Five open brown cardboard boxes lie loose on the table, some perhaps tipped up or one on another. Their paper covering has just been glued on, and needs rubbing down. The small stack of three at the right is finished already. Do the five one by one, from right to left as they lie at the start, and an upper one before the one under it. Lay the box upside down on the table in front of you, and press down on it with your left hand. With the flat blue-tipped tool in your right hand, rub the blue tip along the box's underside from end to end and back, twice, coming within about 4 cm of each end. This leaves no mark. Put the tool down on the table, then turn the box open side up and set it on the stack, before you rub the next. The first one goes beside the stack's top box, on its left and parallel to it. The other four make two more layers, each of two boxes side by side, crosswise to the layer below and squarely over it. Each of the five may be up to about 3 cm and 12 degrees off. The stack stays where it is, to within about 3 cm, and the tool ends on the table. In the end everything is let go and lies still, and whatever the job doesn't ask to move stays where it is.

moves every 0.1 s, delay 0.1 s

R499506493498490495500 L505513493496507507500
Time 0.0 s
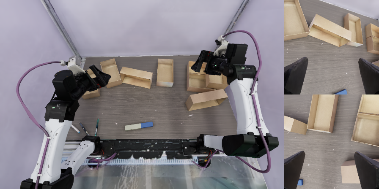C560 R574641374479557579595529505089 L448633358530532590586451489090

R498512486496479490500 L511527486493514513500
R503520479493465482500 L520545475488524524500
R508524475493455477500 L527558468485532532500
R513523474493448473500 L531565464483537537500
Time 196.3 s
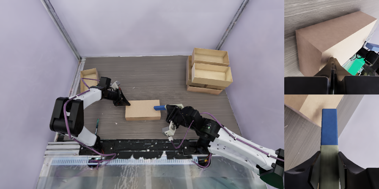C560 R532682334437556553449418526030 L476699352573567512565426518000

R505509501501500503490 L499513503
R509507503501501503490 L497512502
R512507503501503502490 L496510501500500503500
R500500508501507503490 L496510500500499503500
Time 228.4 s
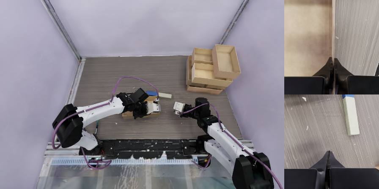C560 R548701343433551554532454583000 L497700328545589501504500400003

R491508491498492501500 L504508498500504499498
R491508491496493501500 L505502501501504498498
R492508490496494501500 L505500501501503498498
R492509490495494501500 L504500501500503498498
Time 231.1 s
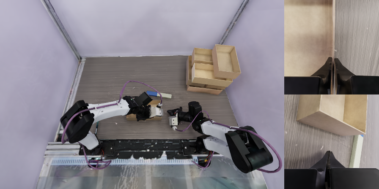C560 R535708340416543534490427568000 L501707328545589499498500400016

R480493505529481498500 L484474495498501505500
R484494502524483499500 L479460501506505502500
R486495501520486499500 L476448509515509497500
R490495501514490500500 L471445515529518486500
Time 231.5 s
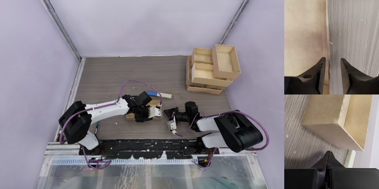C560 R531710340413541527476417550000 L498703326543590497494500400027

R492496501509493500500 L466448518540525478500
R495494502507496501500 L453466516549531474500
R496493503506497502500 L451475516554536472500
R496493504505498502500 L451485523555531474492
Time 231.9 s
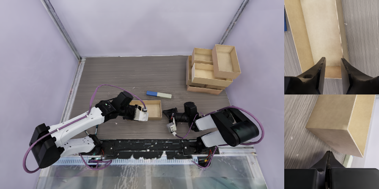C560 R529711340412541524472414543000 L485690331564575517480537409027

R497494503504498502500 L454490528554527477492
R497493503503499502500 L466506528543519484488
R497493503503499502500 L477518525534513489494
R498494503503499501500 L497529513520510494482
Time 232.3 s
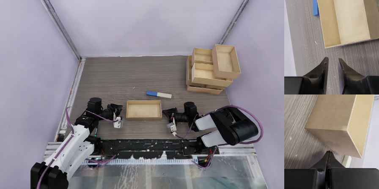C560 R529710340412540524472414542000 L465692342579549536482576437016

R498495503 L507532507511506496486
R499496502 L509524502505504497493
R499497502 L507520498501502498500
R499497502 L505507499
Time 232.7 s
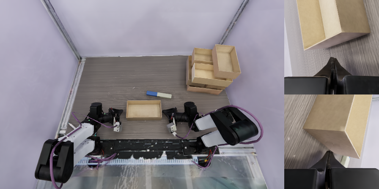C560 R529710340411539524472413540000 L465706342582546533479578441000

R499497502 L504502499
R499497502 L502500499
R499498502 L501502497
L500504495496499499500
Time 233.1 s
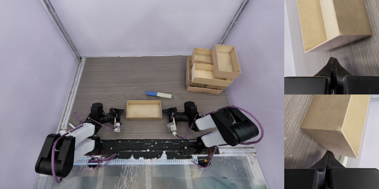C560 R528709340411539524473412539000 L466706343583544534479581445000

R501502499 L500505494495499499500
R501503499 L500505495496499499500
R501503499 L500504496497500499500
R501503499 L500503497
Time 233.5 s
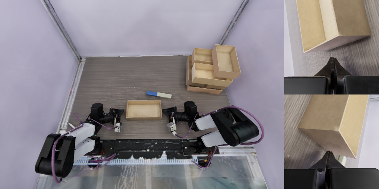C560 R528708341411538524473412538000 L466707342583544534480580444000

R501503499
R501503499
R501503499
R501503499
R501502499
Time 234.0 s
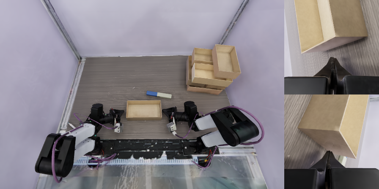C560 R528708341411538524473412539000 L466708341583544533480579443000

R501502499
R501502499
hold
hold
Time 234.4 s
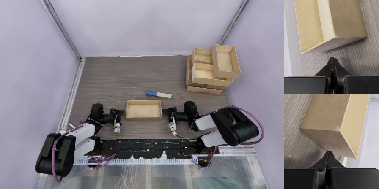C560 R528709340411539524472412539000 L466708341584544532480579442000

hold
R500500503505500499500 L504499506503498502500
R499499506510499497500 L509500512506496504500
R495498507512499496500 L512499510507497506500
R491495507513499496500 L509499508507496506500
R490493505507501498500 L504495507505495505500
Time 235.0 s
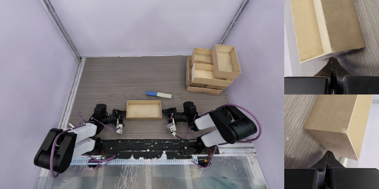C560 R527710340412540524469412535000 L471709340584546530476580445000

R492493503500503499500 L503495504501495504500
R492491501 L505493501500497502500
R490488499499500501500 L507492499
R490489497498498501500 L507492497499501500500
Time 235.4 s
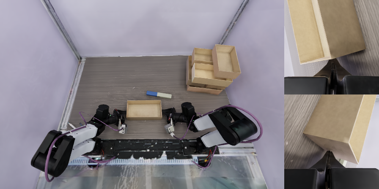C560 R527711340414544526466413535000 L471709341580550534475579445000

R491491494497496501500 L507492496498502500500
R492481492495496501500 L506482494496503500500
R492472491494497501500 L506471493495502500500
R491454493492499504500 L509451495493501495500
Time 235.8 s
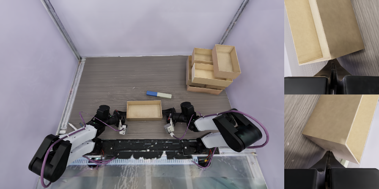C560 R527709339415547525464415539000 L471709338579553533473577442000

R491443495489502506500 L512436496493501490500
R488440494478506512500 L514432497485497483500
R486440491469509517500 L516432496479495476500
R484456488453514522500 L517441497467491468500
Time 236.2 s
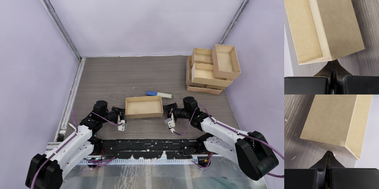C560 R527693341415545528472417548000 L471695339579551533481573434000

R483468486441518526500 L518447498459490462500
R483478485431521528500 L517459495448486461500
R483479485426522529500 L516466492440485463500
R483477487424523529500 L515470492436483466500
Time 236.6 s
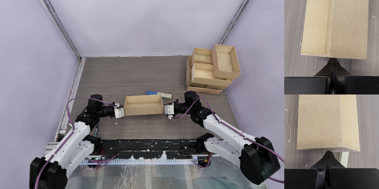C560 R526688341414542530504449586000 L471688339584544532514539409000

R482473489424524529500 L514469493433482468500
R481472490424525528500 L513469494432480470500
R481472490424525527500 L513470494431479471500
R482475489424526525500 L511474495429475474500
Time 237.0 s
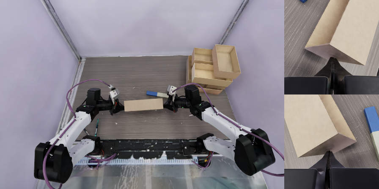C560 R526688341416545531543520588000 L470688340585545528543471415000

R483476489424527524500 L510476495428472476500
R487481489425532517500 L508481496428466482500
R490485491425535509500 L505486496428460488500
R490485491431535499500 L503488497433457497500
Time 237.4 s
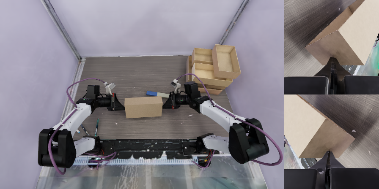C560 R527690341421554527561573532000 L470688340582552524557422472000

R490485493437534490500 L502490498437454504500
R488491496452529488500 L503497499449460506500
R487499497464523489500 L504506498460466507500
R486509500479515495500 L506511505477477502500
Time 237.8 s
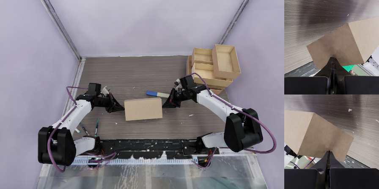C560 R527690341435575515569566469000 L468689339567571522560431541000

R485513507490509501500 L507511514491486499500
R484511513499502507500 L508512517500496495500
R483510515504497511500 L509513518505503493500
R484511515505496511500 L509513517505504493500
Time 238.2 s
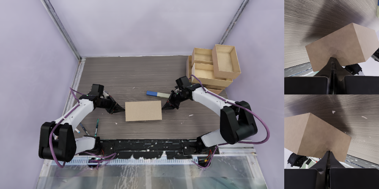C560 R528697341443582509570554453000 L467696341560577520555442560000

R485510515505496511500 L508511517506504493500
R487508510504496510500 L508506512506505493500
R488508505503496509500 L508505506505505494500
R493506500503495510500 L503501503504506493500
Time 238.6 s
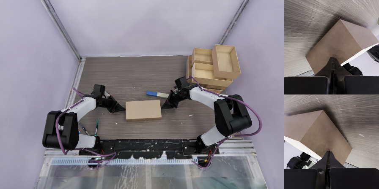C560 R527703345442581510569555453000 L467703344561577520555442560000

R499505498502494510500 L498498503505507492500
R505500495504493511500 L493495502505508492500
R511497493505492509500 L488494500506509493500
R509492504515489506500 L488491501505506498500
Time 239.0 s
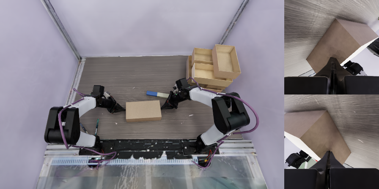C560 R528705345436577508567560457000 L467704344566573517553438558000

R504487518524487504500 L491489502503503501500
R497479526539477504500 L495482502503502502500
R494470534551469506500 L495475504504502501500
R492463542561464506514 L496470507507503501500
